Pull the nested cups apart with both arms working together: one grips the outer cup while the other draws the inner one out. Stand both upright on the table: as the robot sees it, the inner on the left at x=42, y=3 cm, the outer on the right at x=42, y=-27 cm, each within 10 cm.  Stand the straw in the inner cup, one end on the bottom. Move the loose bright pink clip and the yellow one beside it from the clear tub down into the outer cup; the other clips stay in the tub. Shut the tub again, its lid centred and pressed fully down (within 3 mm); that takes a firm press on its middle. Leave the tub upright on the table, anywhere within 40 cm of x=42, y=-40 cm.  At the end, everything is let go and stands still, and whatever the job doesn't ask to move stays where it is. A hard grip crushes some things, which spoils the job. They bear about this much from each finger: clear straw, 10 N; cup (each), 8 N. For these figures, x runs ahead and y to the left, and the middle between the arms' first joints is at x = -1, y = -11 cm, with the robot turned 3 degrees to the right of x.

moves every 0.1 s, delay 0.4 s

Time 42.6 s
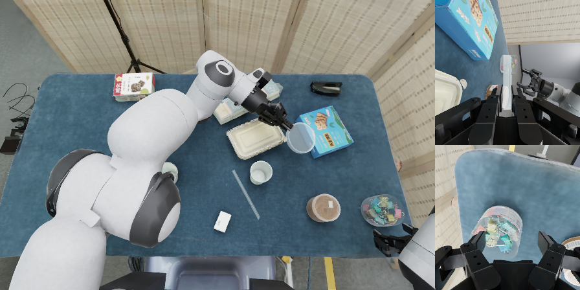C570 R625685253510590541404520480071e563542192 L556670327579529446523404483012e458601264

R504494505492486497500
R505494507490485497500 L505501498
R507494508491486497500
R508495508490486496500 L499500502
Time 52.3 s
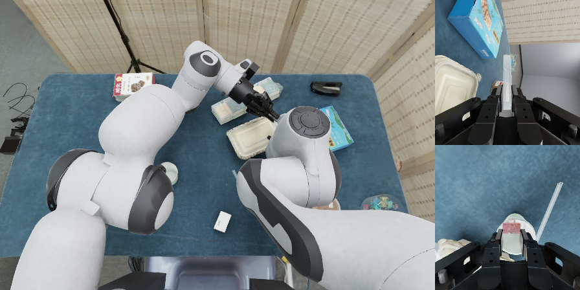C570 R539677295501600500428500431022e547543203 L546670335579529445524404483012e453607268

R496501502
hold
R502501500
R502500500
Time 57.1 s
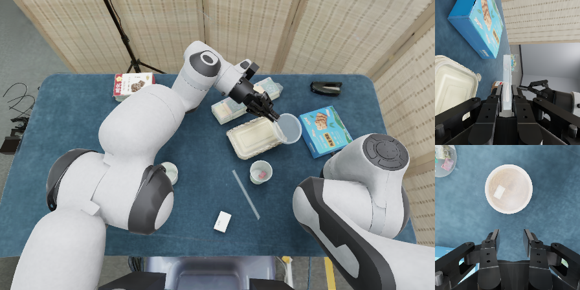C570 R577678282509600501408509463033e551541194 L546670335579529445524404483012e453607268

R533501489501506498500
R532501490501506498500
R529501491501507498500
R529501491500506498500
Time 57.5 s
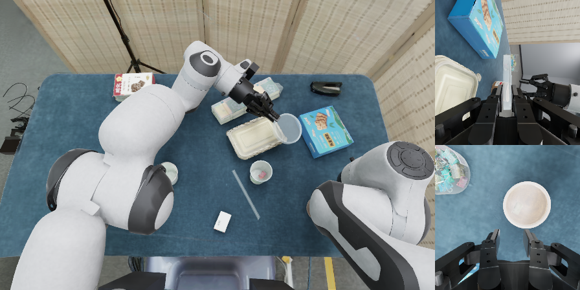C570 R588678279511599502405511470033e552541193 L546670335579529445524404483012e453607268

R530501491500506498500
R531501491501506498500
R530502491501506498500
R530502491501506498500
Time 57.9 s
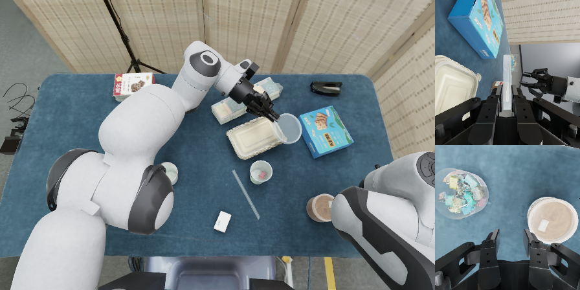C570 R600677275513599502403513479033e554541193 L546670335579529445524404483012e453607268

R527502493500506498500
R527501493500505498500
R516501495500503499500
R511501497501502499500
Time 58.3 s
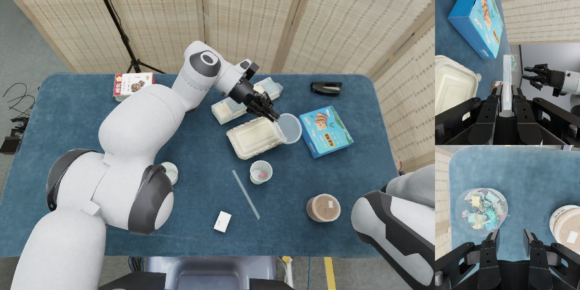C570 R614678270516599501402516490033e557542194 L546670335579529445524404483012e453607268

R512501497501503499500
R515501495500503499500
R513501497500502499500
R509501499
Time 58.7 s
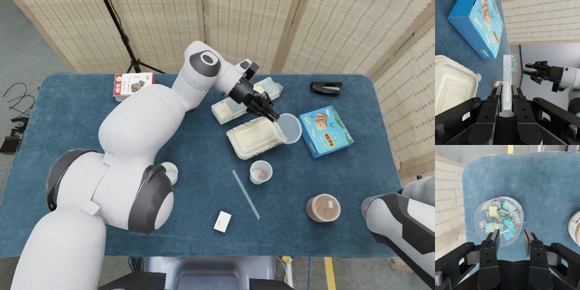C570 R622678267518598500402518497033e559542196 L546670335579529445524404483012e453607268

R508501498500501499500
R508502497500502499500
R508502498
R508501498500501500500
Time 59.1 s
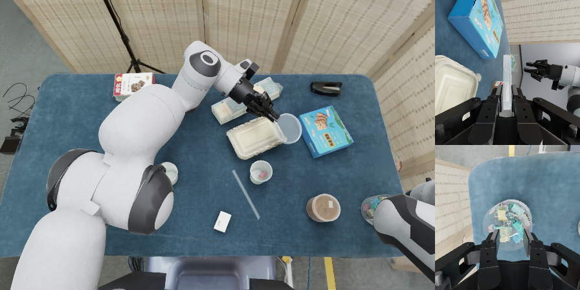C570 R627677266519598500402519501033e560542196 L546670335579529445524404483012e453607268

R506501499
R503501500
hold
hold
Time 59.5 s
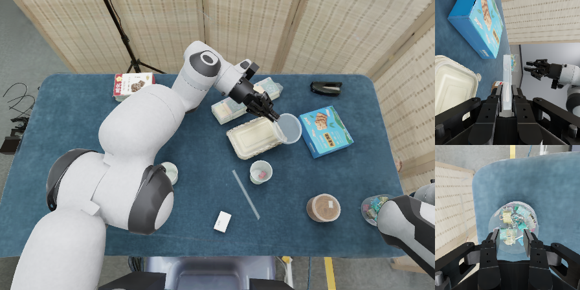C570 R630678265520598499402520503033e561543197 L546670335579529445524404483012e453607268

hold
R503515499500496500489
R505529498500492500489
R507533497501495499492
R507525498
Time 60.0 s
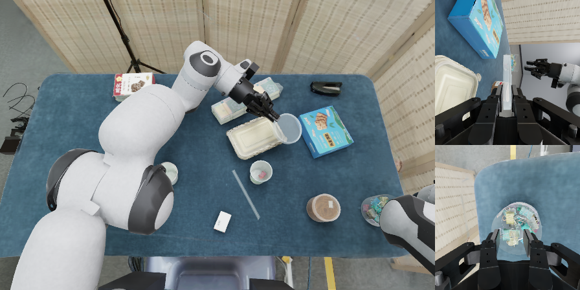C570 R631678264520598499402520504033e562543198 L546670335579529445524404483012e453607268

R505515500
R504514501
R504513501
R503511500
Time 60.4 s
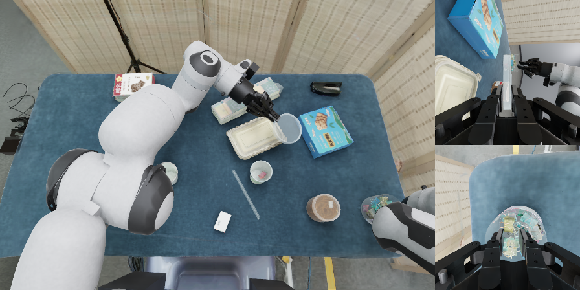C570 R632687264519598500402519497022e568545204 L546670335579529445524404483012e453607268

R502505500500500500478
R501501500500500500478
R501499501500500500482
R499501499500500500484
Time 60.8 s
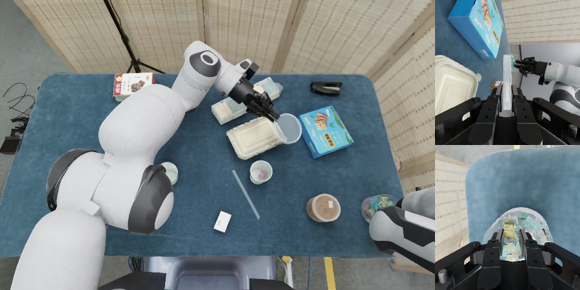C570 R634694264520598501402520497022e572548209 L546670335579529445524404483012e453607268

R499501499500500500484
R499501499500500500484
hold
hold
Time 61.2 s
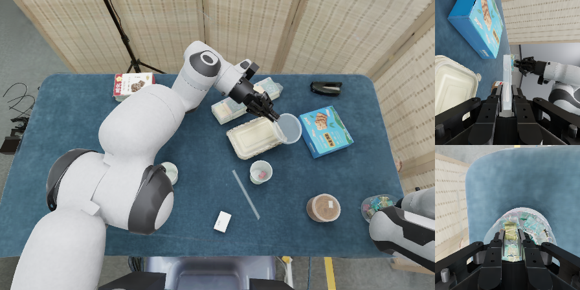C570 R634694264520598501402520497016e573548210 L546670335579529445524404483012e453607268

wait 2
R498491499
R497481499
R497466501
R499457502
R499473501
R500491500
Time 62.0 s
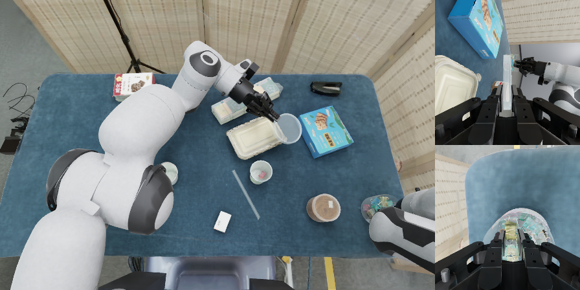C570 R634693263520598501402520497016e571547208 L546670335579529445524404483012e453607268

R501504501
R503500503
R503496502
R502496501
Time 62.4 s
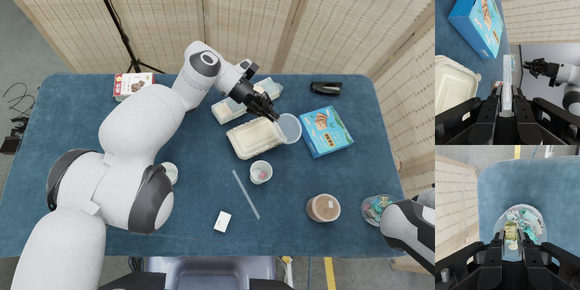C570 R633681263520598500402520497016e564543199 L546670335579529445524404483012e453607268

R501498500
hold
hold
hold
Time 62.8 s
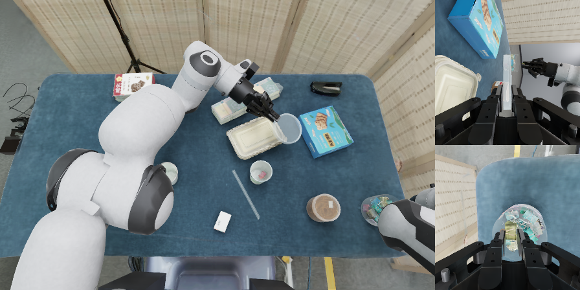C570 R633681264520598501402520497016e564544200 L546670335579529445524404483012e453607268

R486499505500499501490
R472499510500497502490
R462498512500497502490
R465498511500498502490
R468499509499498502490
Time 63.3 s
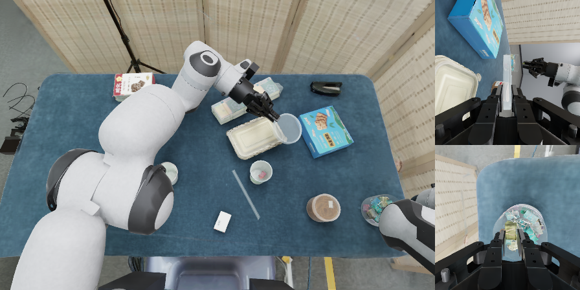C570 R633681264520598501402520497016e564543199 L546670335579529445524404483012e453607268

R467499511499498502490
R465498511500498502490
R466498511500498502490
R466498510500498502490
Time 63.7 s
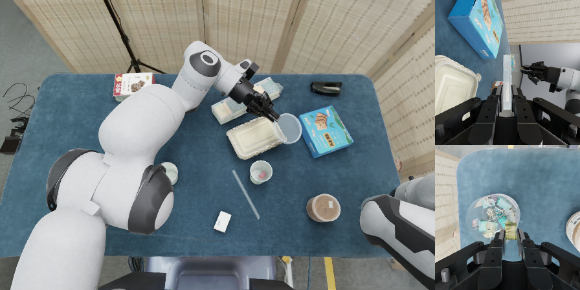C570 R619681269517599501402517492016e560542197 L546670335579529445524404483012e453607268

R480499507
R479499506500499501490
R475499507499498502490
R463498511499497502490
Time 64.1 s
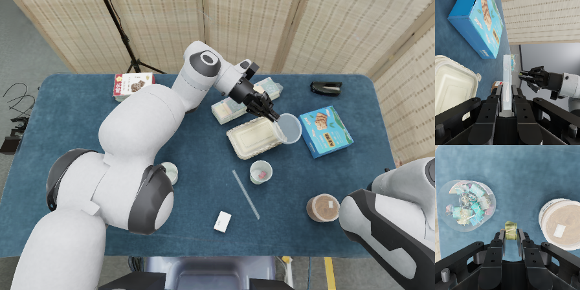C570 R604680273514599501402514489016e556542196 L546670335579529445524404483012e453607268

R476498508
R480499506500500501490
R475499508500499502490
R463499512500497502490
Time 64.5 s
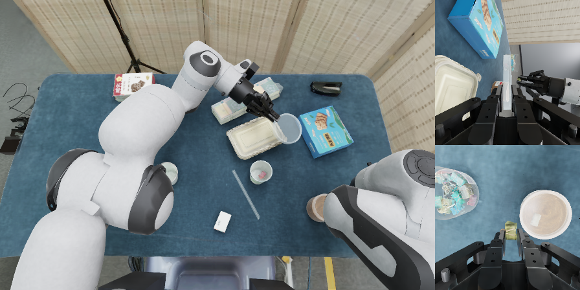C570 R594680277512599501402512485016e554542195 L546670335579529445524404483012e453607268

R475498508
R480499507500499501490
R475499509500498502490
R463499512499498503490
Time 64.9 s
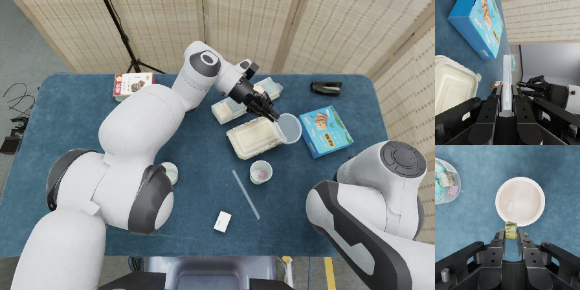C570 R582679281510600501402510483015e552542195 L546670335579529445524404483012e453607268

R476499508
R481499508500499501490
R475499509500498501490
R462500512500497502490
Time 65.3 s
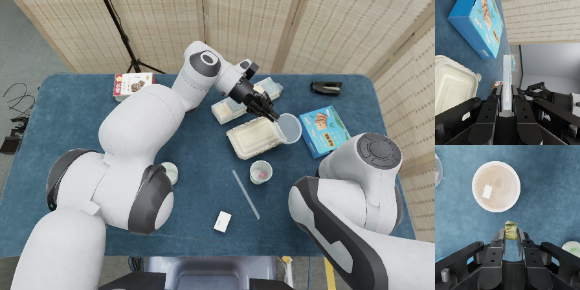C570 R573679284508600502402508480015e551542196 L546670335579529445524404483012e453607268

R477500508
R482500507499499501490
R477500508499498502490
R466499512500498502490
